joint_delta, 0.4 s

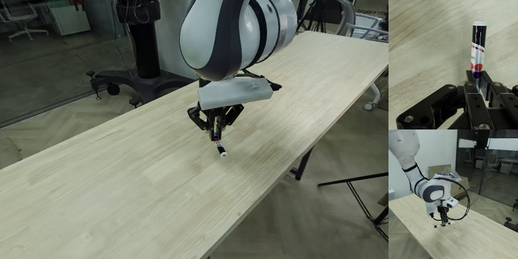R joints 10 38 -8 -122 12 160 24, 558 12 53, 1 0 -100, 51 86 0, 15. Camera 279 338 409, 58 -53 -62, -70 -71 -4

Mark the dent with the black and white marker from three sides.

R573543454583557442723486
